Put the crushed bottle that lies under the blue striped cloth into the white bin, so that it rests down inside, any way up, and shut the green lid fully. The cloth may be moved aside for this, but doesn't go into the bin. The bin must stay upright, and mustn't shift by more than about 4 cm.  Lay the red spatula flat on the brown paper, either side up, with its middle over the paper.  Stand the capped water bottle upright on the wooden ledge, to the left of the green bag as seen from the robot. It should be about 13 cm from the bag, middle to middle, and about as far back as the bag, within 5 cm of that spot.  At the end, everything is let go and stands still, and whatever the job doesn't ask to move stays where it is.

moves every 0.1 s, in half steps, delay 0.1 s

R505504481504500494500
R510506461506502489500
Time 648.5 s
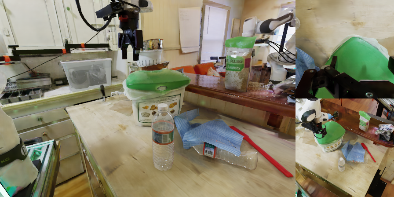C519 R479515398495600499442498581085e378438340

R523514415516504476494
R529520373521504463494
R531524335526506454491
R523528317528506447500
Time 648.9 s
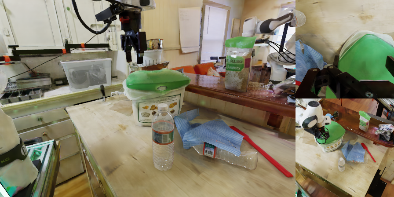C519 R486517388505600506444497583078e372439336

R516528316529506445493
R514530321529506445500
R512528337527504445492
R513526349526504448500
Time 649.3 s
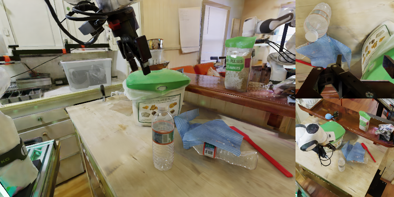C519 R493522357534592521449499586070e356444325

R510522379523502456495
R508516401521502461500
R504508433516500472500
R504502457514498477500
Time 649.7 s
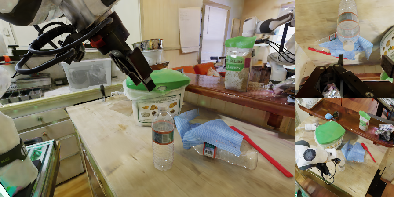C519 R496526337551582528452500588065e349448318

R503496486510496483500
R503494501508496488500
R499492509505496491500
R499492509503498492500
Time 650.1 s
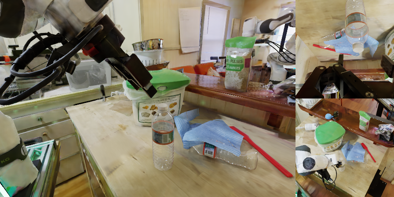C519 R496527334554579530452500588065e347450316

R499492507504498494500
R499492507504498494500
R498494505504498494500
R497496503
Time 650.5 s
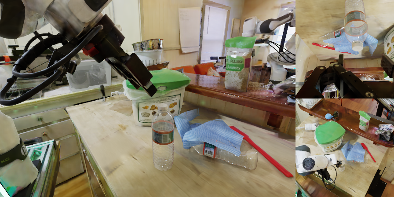C519 R497526335555577531451500587065e347450315

hold
hold
hold
hold
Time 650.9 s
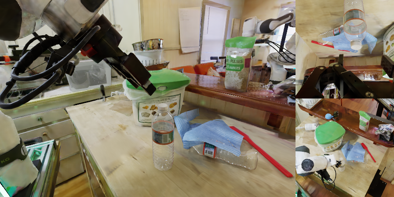C519 R496526335556576532451499587065e346451314

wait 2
R515516505
R526532511
R543556519499500503495
R556574524497500503495
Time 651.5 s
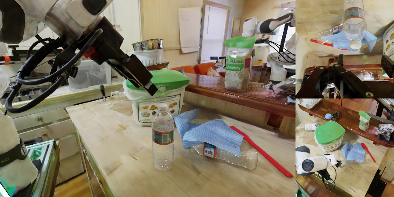C519 R498527337557575533451499587064e348450313

R556572520495500504494
R551566513493500505500
R544546506493500503500
R539530499494502502500
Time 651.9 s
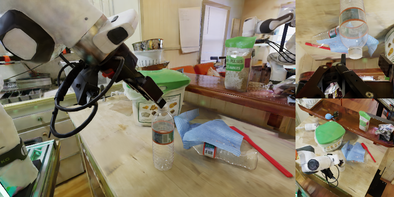C519 R504538342556575534450498587058e361446310

R530514494
R522506491
R516500491
R514498492
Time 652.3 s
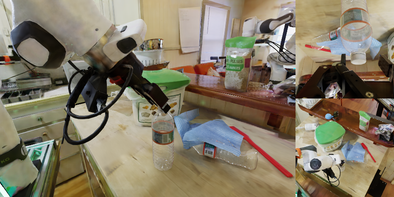C519 R506540342556576533451498587058e366445311

R514498492496500502460
R512498493496500502460
R510500494496500502460
R507502497496500502460
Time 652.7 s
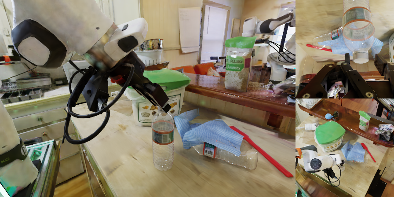C519 R507540341557576532451499587036e367445311

R504502500498498501465
R501502502498498501473
R498502501501500502473
R496502502501500502473
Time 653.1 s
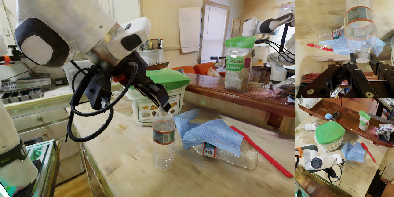C519 R508540341556576532451500587027e368444312

R496502502
R496502502
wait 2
R496480502
R498460501
R497446499
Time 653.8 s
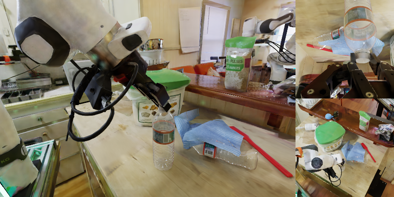C519 R507539341555577532450499587027e368444312

R502434495
R504440494
R502452495502504495490
R500462496502504495490
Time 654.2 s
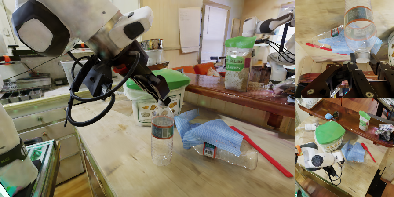C519 R507535341554578532450499586027e366444314

R498468496
R498470496
R498470496
R497474497
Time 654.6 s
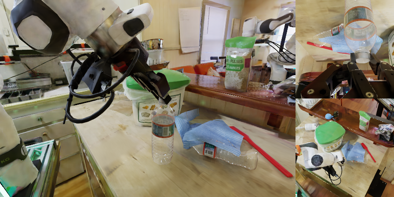C519 R508534341554578532450499587027e365444315

R497480499
R496490500
hold
R498506501
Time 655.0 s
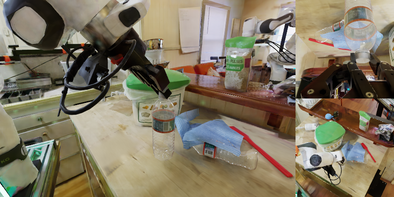C519 R508530340556576532451499587027e362445314

R499508503
R499508503
R501506502
hold
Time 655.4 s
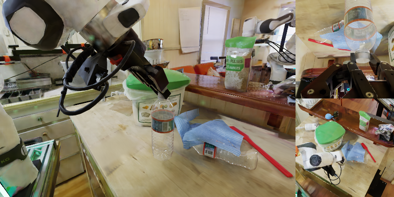C519 R507531341556576532451499587027e362445314

hold
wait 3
R506482508
R509464516
R515418535
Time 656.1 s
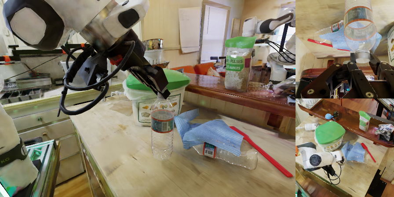C519 R507530342556576532451499587027e362445314

R518378549500504500490
R519348561
R519332566501504502490
R520330568501506502490
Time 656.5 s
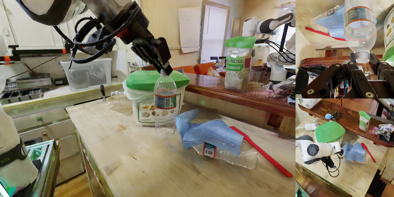C519 R510514351557576531452500588027e359444318

R522332567499506503490
R532344576500506504490
R542354584500506504490
R563374599498508505490
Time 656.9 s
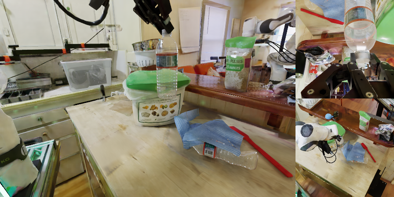C519 R512488363559575531454500589027e358443323

R581392611496508506490
R603422626497508508490
R618446637497506508490
R631474642499506507490
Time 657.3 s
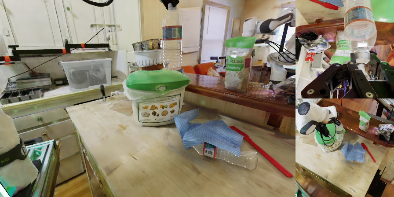C519 R520471381560575529456500590027e368440330

R637492646498506505490
R641508645498506505490
R645516643498506505490
R650530636499506503490
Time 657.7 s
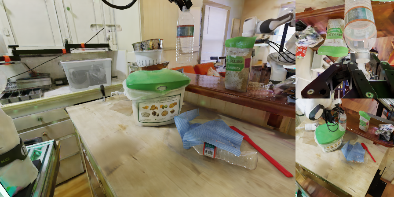C519 R536470402560576527459500591027e387438342

R654542630499506503490
R657562616
R660576607498504501490
R648584590
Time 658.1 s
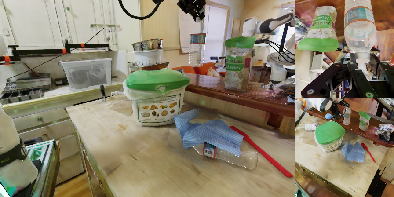C519 R557479422559576526461499592027e411445356

R635586580498504501490
R601582560
R572578542
R543562525
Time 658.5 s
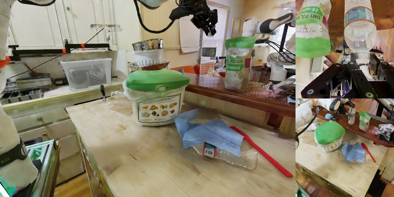C519 R571492430559577524463499593027e425455364

R526548515
R515532509
R509526507
R506518504
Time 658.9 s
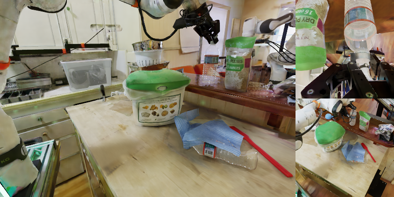C519 R575499432559577524463499593027e429458366

R503516503
R502512504
R501512502
R501512502
R501512502
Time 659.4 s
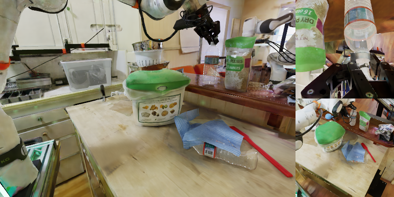C519 R575500432559577524463499593027e430459367

R501510502
R501508502
R501504502
hold
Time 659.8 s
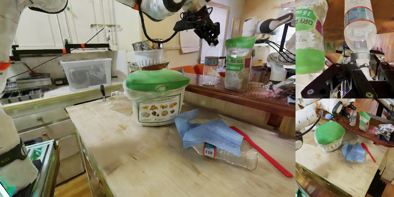C519 R575501432559577524463499593027e430459367

hold
hold
hold
R500502500500502500532
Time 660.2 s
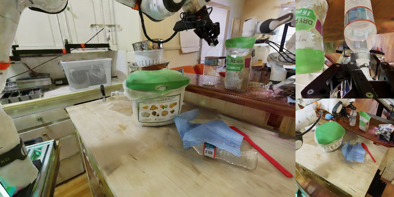C519 R575501432559577524463500593027e430459367

R500502500500502500532
R500502500500500500532
R499504498500500500523
R499506498498500501514
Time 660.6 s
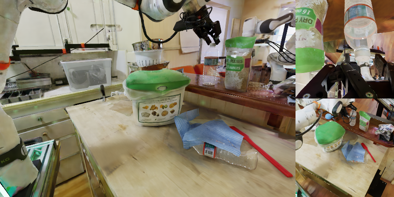C519 R576500432560576524463500593054e429459367

R499506498498500501506
R497506499
R497504499
hold
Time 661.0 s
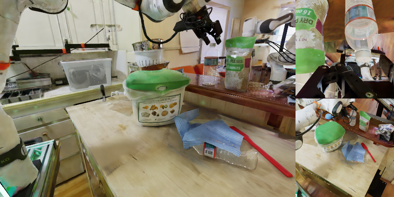C519 R576501432560576524463500593060e430459367

hold
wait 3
R487484495501500502505
R476470490501500502505
R454450478503500503513
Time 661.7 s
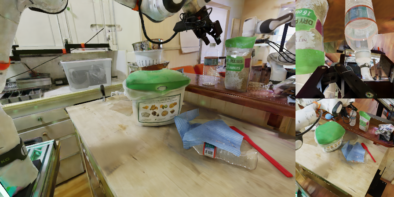C519 R576501432560576524463500593063e429458367

R432438468505498507509
R410462445511496517510
R391494426521492528500
R386528413529486538500
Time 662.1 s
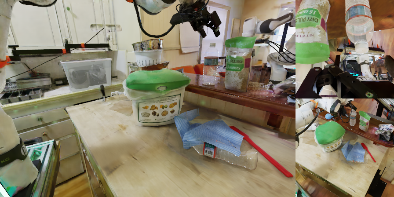C519 R570494428559577526464496593076e424454363

R385550407534482540500
R383560408537480543500
R383564412539480542500
R379564414545478544500
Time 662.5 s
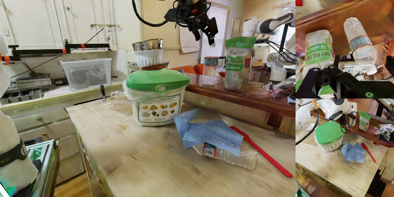C519 R557502413541582541464473589077e416447354

R378562415549478545500
R377560413552478546505
R380558409553478545505
R388554413555478542505
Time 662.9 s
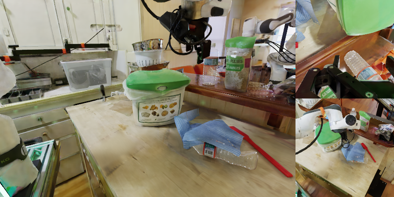C519 R540515397515578561469445578080e413444347

R394552417556480541500
R411548427552482537500
R428546437551486533500
R449538456543488525500
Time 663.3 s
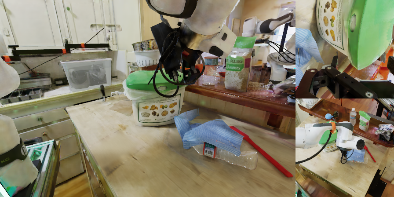C519 R523526381491563578481423560083e416446341

R467532473538490519500
R481528506531492513500
R488528533527492508500
R491522562522494501500
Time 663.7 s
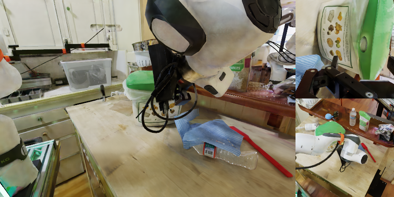C519 R514537375479548585492412548083e423450337

R494516578518496497500
R497504575515498494500
R503498564511500491500
R511490541509502490500
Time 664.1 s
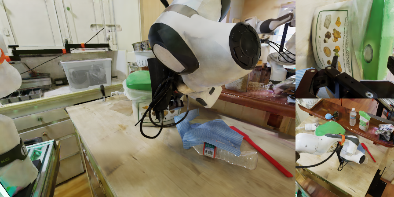C519 R511542384475544586494410544083e426451339

R515484524509504490500
R517480515509504490500
R518480512509504490500
R518480512509504490500
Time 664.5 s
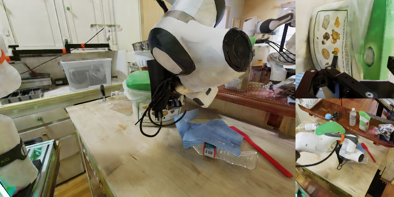C519 R511542386475544586494410544083e426451339

R518480512509504490500
R513482510507504491500
R507486506504502494500
R502490504
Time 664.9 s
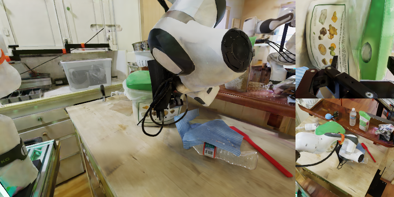C519 R513541387478542588491409542083e426451339

R498494501
R497498499
hold
hold
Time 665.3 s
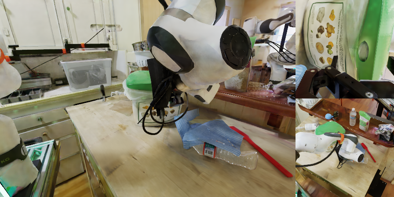C519 R513540388478542588490409541083e425451339

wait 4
R498500516
R494500533
R486502554
R481504569
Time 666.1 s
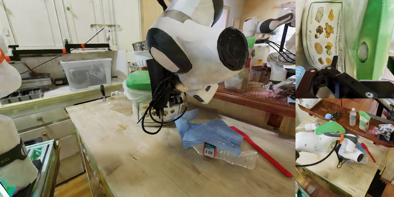C519 R512540390479542588490409540083e425450340

R477506575
R478504577
R482494555
R488482533
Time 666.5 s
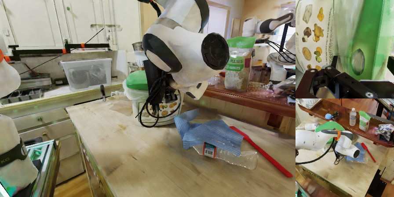C519 R510541401478541588489409540083e423449342

R496468512
R500456500
R500448496
R500440494
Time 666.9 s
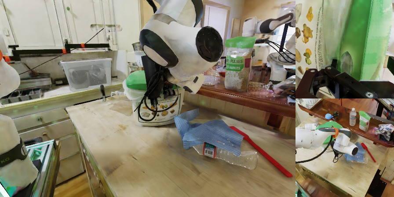C519 R509537403479542588488409540083e420448343

R498428496492504501500
R495414504484504498500
R493400518468510490500
R489396531450514484500
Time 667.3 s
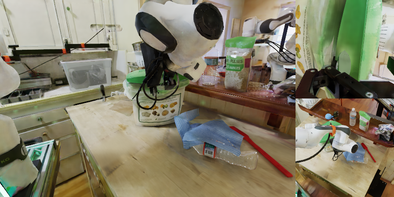C519 R511526403484547587487412545083e411444343

R483392548440516475500
R476390558434518471500
R474398561435518469500
R475408560437518468500
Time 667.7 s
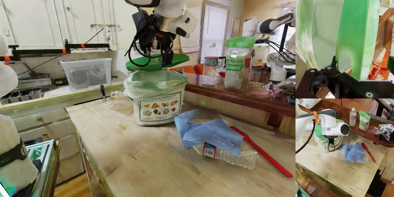C519 R510511410497570572481429568083e397440345

R480424561440516466500
R486436560443516468500
R492446564446514469500
R497448571447512468500
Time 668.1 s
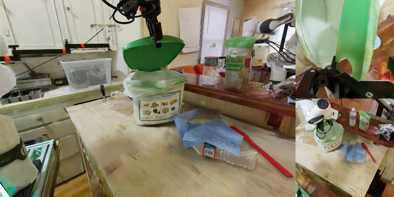C519 R506498420517587546476458588083e383438346

R502452577453510470500
R502454584455508471500
R506458591464506476500
R507464599468506481500
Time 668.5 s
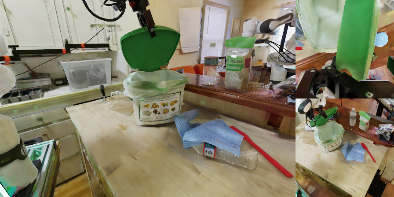C519 R502491432535591522474486596083e381438349

R508472592478506490500
R513478583488506496500
R519484561494506502500
R523486545495508504500
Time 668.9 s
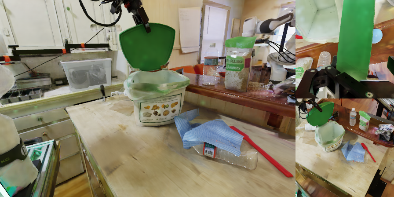C519 R498487446542590514473498596083e385439353

R525490524495508504500
R524492511495506504500
R525496503497506503500
R523496499496506502500
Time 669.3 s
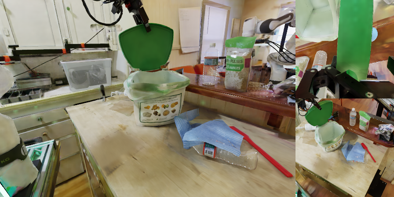C519 R498486451542590513473498596083e389439355

R522496495496506502500
R520496496496506502500
R519496499496506502500
R515496500
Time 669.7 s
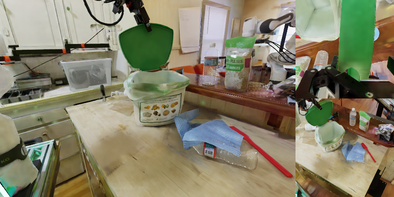C519 R500486450541590511475499597083e391440355

R509496501
R503496501
hold
R497498497
